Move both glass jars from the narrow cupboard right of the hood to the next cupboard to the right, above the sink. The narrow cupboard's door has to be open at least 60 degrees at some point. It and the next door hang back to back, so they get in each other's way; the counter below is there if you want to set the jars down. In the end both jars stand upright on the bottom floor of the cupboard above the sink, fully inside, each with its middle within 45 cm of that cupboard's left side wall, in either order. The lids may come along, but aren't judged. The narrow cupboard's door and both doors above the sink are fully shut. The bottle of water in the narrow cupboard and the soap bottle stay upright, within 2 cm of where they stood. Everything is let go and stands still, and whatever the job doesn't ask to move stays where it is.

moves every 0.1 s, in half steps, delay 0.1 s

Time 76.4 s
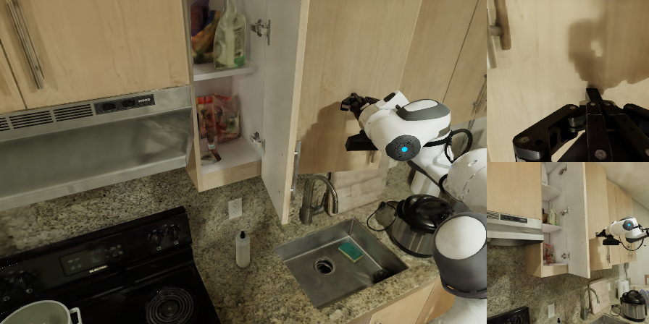C533 R585602501494504600400499495000e596606335

R465504577510486500500
R473504565510490500500
R475498556510492500500
R481496547508494500500
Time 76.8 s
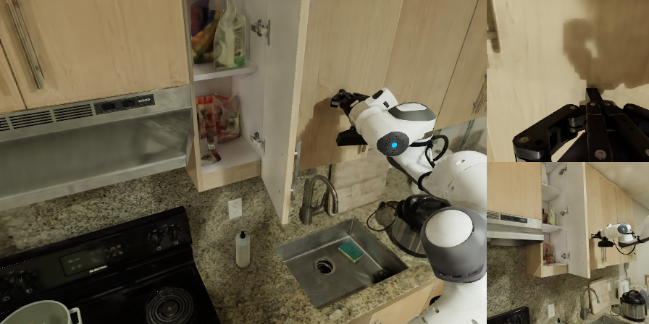C533 R578603512488500599401499488000e597614348

R484498542506496499500
R490500531506496499500
R494498522
R499500516
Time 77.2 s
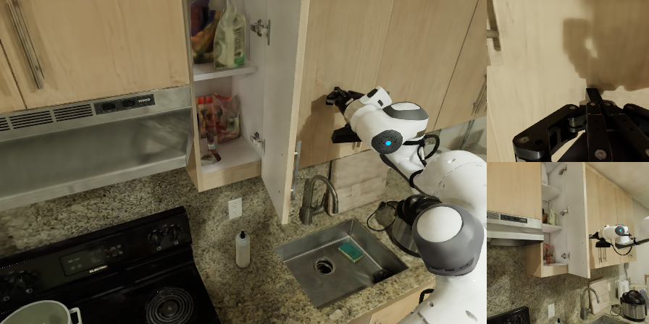C533 R576603515487499599401499487000e597617352

R503500514
R502502512
R501502512
R498504511
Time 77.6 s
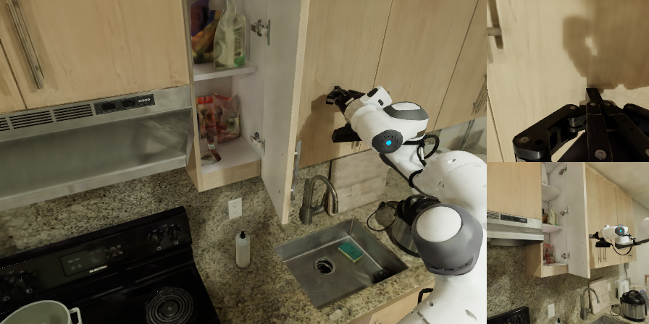C533 R576602516487498599401500487000e597618353

R498502509
R497500507
R495500505
R495500505
